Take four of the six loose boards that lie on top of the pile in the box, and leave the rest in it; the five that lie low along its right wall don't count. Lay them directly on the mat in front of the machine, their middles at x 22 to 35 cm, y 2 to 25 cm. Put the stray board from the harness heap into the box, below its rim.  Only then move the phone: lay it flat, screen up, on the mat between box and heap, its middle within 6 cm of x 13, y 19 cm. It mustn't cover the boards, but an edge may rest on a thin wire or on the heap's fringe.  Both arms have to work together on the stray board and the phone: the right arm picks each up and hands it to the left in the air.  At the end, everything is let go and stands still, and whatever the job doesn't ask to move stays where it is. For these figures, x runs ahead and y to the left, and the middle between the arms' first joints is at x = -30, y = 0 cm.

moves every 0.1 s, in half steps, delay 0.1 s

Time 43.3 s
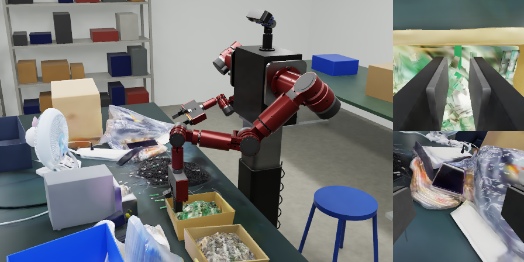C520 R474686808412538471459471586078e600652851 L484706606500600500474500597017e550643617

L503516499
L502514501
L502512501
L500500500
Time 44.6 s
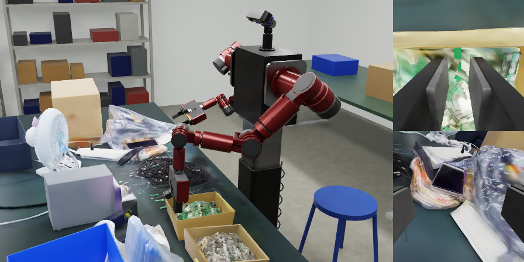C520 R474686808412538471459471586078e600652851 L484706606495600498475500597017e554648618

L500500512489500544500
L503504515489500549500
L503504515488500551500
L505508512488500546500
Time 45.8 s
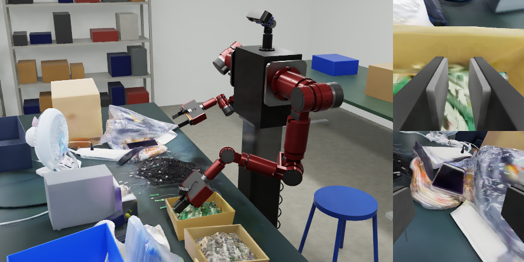C520 R474686808412538471459471586078e600652851 L482708609431571482475500597017e595678627

L502504501
hold
hold
hold
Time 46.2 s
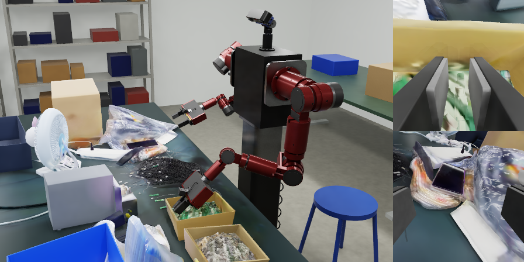C520 R474686808412538471459471586078e600652851 L482708609432571482475500597017e596678627

hold
L500502500
L500504500
L500506500
L500506500
hold
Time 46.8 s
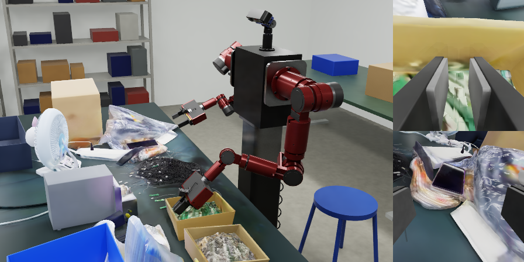C520 R474686808412538471459471586078e600652851 L482709610431571482475500597017e596678627

L500504500
hold
hold
hold
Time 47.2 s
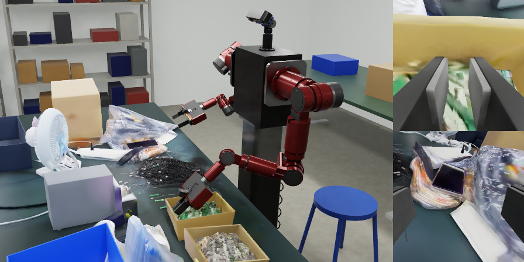C520 R474686808412538471459471586078e600652851 L482709610431570482475500597017e596678628

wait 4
L501502498
L500502500
L498502503
L498502508
L496502511
L497502514
L497500514
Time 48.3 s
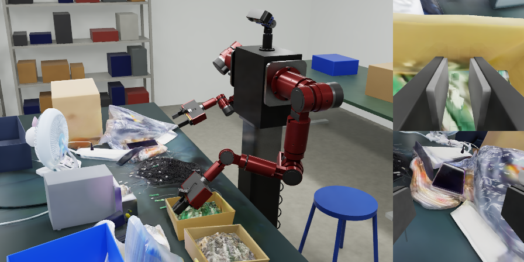C520 R474686808412538471459471586078e600652851 L482710611431570482475500597017e595678629

L495500513
L496500511
L496498507
L498498503
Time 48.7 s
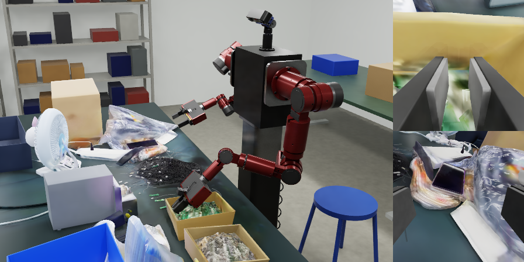C520 R474686808412538471459471586078e600652851 L481710613432571482475500597017e595678630

L499492502
L499486502
L501488494
L502492488
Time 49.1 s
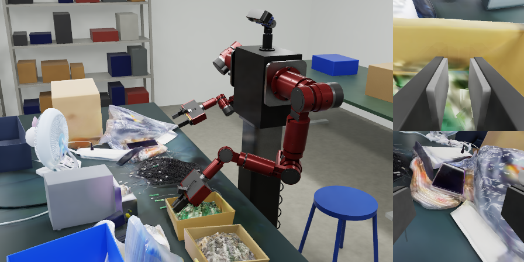C520 R474686808412538471459471586078e600652851 L481709614432571482475500597017e594678630

L504496481
L504498480
L502498488
hold
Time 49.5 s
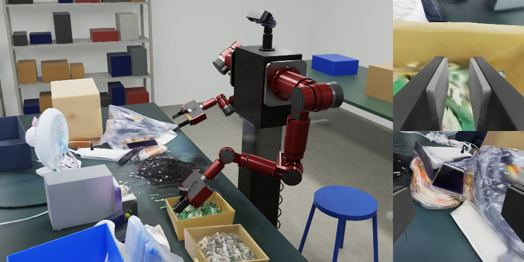C520 R474686808412538471459471586078e600652851 L482708610432571482475500597017e595678628

hold
hold
L501504498
L503508495
L502510497
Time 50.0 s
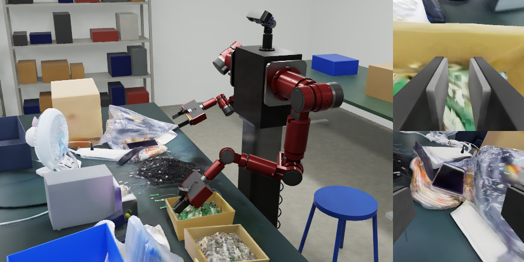C520 R474686808412538471459471586078e600652851 L482708610431570482475500597017e595678628

L501508498
L500506500
L500504500
L502504501
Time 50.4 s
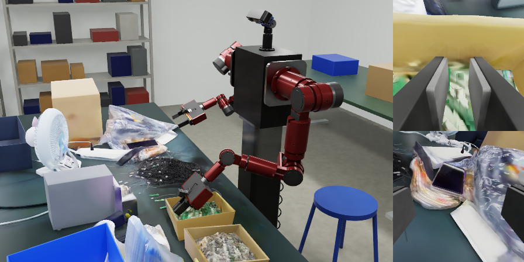C520 R474686808412538471459471586078e600652851 L482710609431570482475500597017e596678627

L502504501
L502504501
L502504501
L502504501
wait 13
L501504503
L499504506
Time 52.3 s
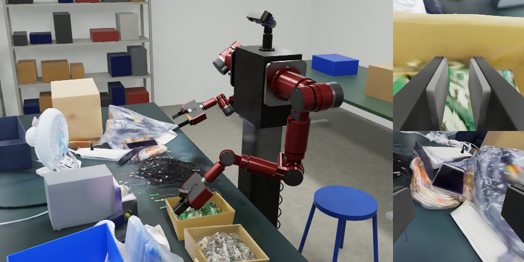C520 R474686808412538471459471586078e600652851 L482710609431570482475500597017e596678628

L499502511
L499502511
L499502511
L498502508
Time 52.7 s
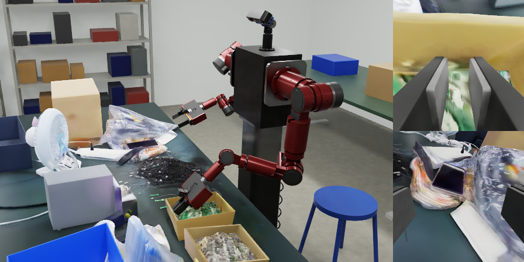C520 R474686808412538471459471586078e600652851 L482710611431570482475501597017e595678629

L498502508
L500502504
hold
hold
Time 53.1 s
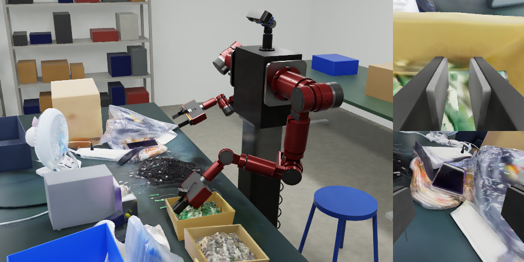C520 R474686808412538471459471586078e600652851 L481710612431570482475500597017e595678629

hold
L500490500
L500478500
L505472491502502492500
L510472483505502482500
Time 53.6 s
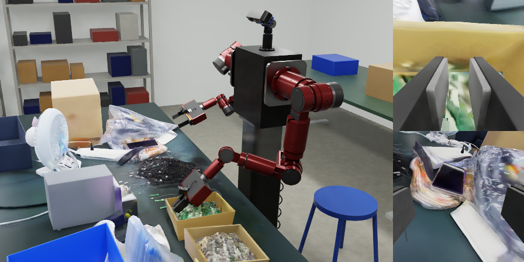C520 R474686808412538471459471586078e600652851 L482708612433572483475500597017e593678629

L506476476504500480500
L506484476504500480500
L502490485503500490500
L497492494
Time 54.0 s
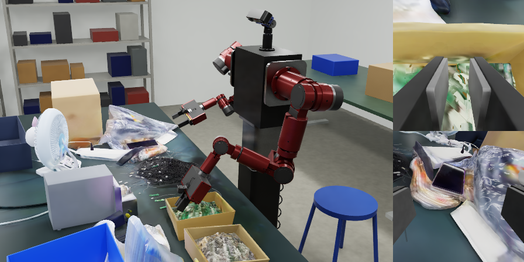C520 R474686808412538471459471586078e600652851 L485705608445582486475500597017e585674624

hold
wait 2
L509488500500500491500
L516476500504500481500
L533462498508502473500
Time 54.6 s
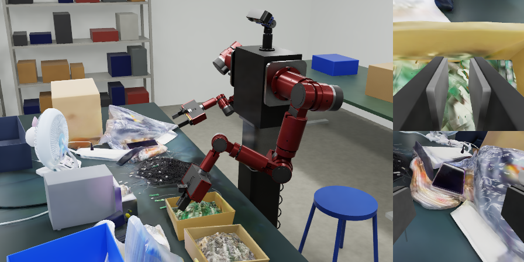C520 R474686808412538471459471586078e600652851 L487703608450585487475500597017e582673623

L556456494509500464500
L569470491507500467500
L584488489509500471500
L592498487509500471500
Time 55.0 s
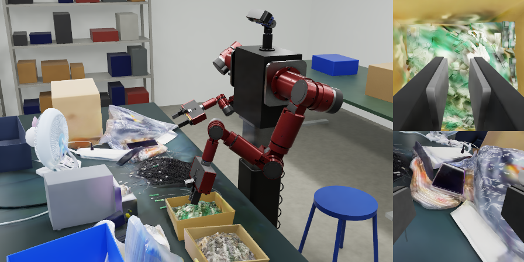C520 R474686808412538471459471586078e600652851 L501697606474596493475500597017e574668620

L593498485507500472500
L590504486506500473500
L584512489506500476500
L554522493503500486500
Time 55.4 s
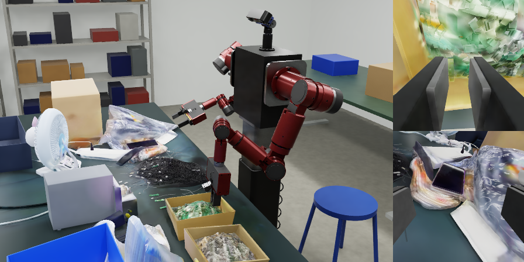C520 R474686808412538471459471586078e600652851 L522698604496600499476500597017e576668618

L525530496
L513518498e511508513
L505504498e498502512
hold
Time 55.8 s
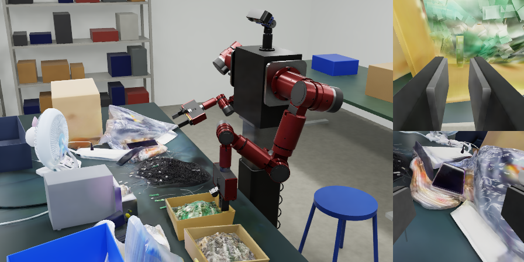C520 R474686808412538471459471586078e600652851 L527702603500600499476500597017e580670619

hold
hold
L500510500
L500520500
L502526501501498498500
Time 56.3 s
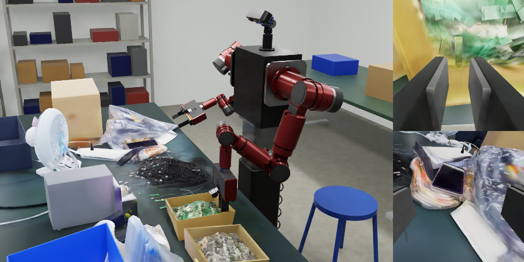C520 R474686808412538471459471586078e600652851 L527703603499600500476500597017e580671619

L502530501
L503524499
L503516499
L500512500
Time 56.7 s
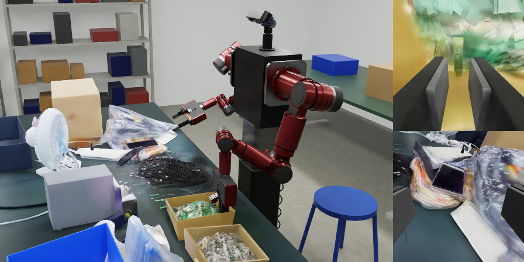C520 R474686808412538471459471586078e600652851 L527709603500600500475500597017e582672620

L500510500e500502512
L501510498e501502514
L501510503
L502508501
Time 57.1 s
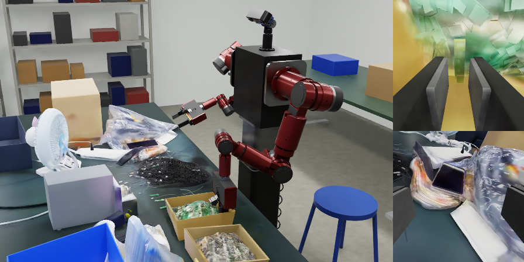C520 R474686808412538471459471586078e600652851 L527711603500600500475500597017e583672621

L502508501
L500504500
hold
hold
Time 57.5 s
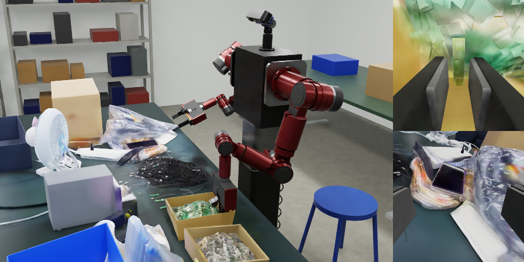C520 R474686808412538471459471586078e600652851 L527712603500600500475500597017e583673622

hold
L500500500500500500490
L500500500500500500490
hold
hold
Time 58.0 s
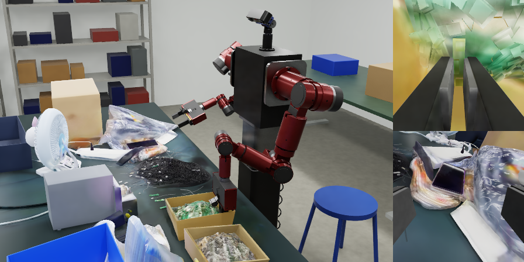C520 R474686808412538471459471586078e600652851 L527712603500600500475500597008e583673622

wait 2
L500496500
L500492500
L500488500
L500484500
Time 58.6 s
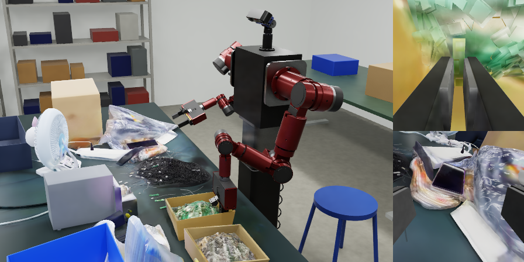C520 R474686808412538471459471586078e600652851 L528711603500600500475500597008e583672622

L497490501
L497496501
hold
hold
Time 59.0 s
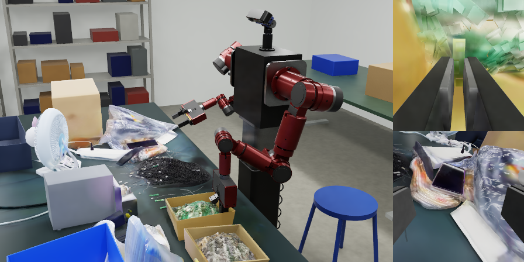C520 R474686808412538471459471586078e600652851 L527709603500600500475500597008e582672622

hold
L500492500
L497484501
L493472501
L492460502
L484462505500500504500
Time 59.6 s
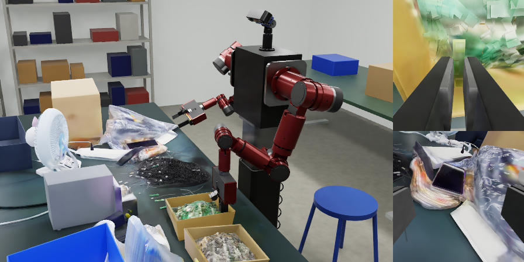C520 R474686808412538471459471586078e600652851 L527705603501600500475500597008e580671621

L476466510499502506500
L468478516499506511500
L459488521501506514500
L460494523501506514500e493500526
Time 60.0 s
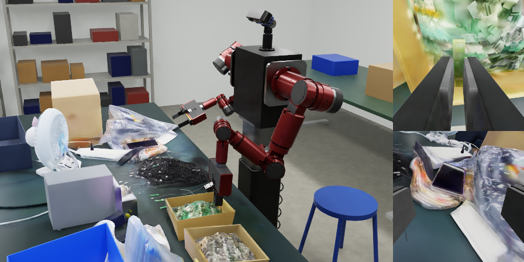C520 R474686808412538471459471586078e600652851 L521699606494600500477499597008e576669623

L456498526498508515500e496502528
L456502530500508516500
L456502526500508516500
L456500526500510516500
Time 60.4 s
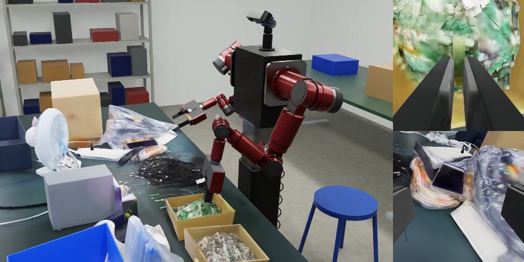C520 R474686808412538471459471586078e600652851 L511698611481598500483497598008e575669627

L458500527500510516500
L458502527498508515500
L458502527499508513500
L461500524499508513500
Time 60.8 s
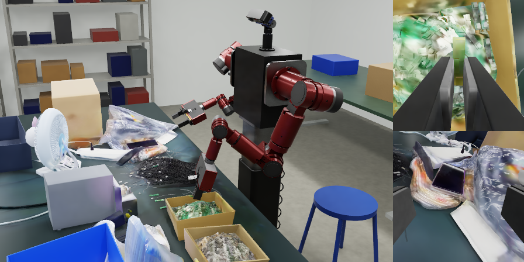C520 R474686808412538471459471586078e600652851 L501698617469595501490495599008e576670629

L463500521499506513500
L474502518501504510500e500502516
L484502512502504505500e500500516
L492502507
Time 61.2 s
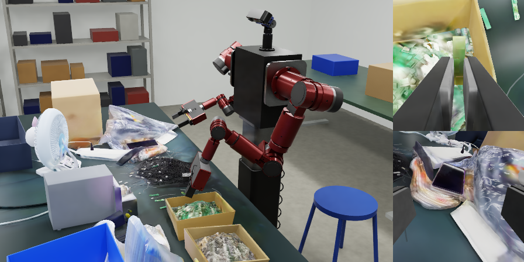C520 R474686808412538471459471586078e600652851 L494698621461592503495495600008e576670631

hold
hold
hold
L496500507498502503500
L490498515499502506500
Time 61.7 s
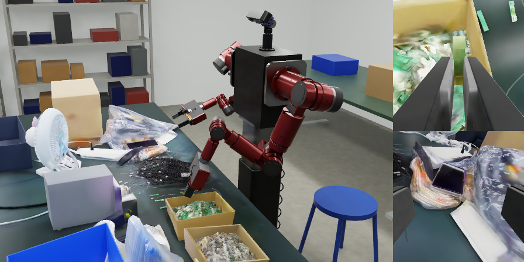C520 R474686808412538471459471586078e600652851 L493698622460591503496494600008e576670632

L485500526500504509500
L478498536499508513500
L476500544500510516500
L474500547499508518500
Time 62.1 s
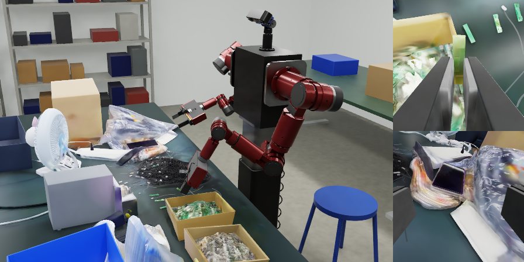C520 R474686808412538471459471586078e600652851 L488697628452587505501495600008e578672634

L473500549499508518500
L472500551502510517500
L473502549500510516500
L475504548498508515500
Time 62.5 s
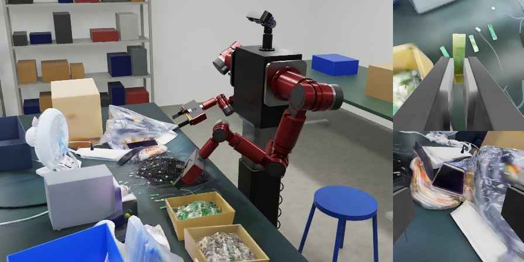C520 R474686808412538471459471586078e600652851 L481696638440579508508496600008e582674638

L476506551499508513500
L476506551500506512500
L476506551500506512500
L475508553499508513500
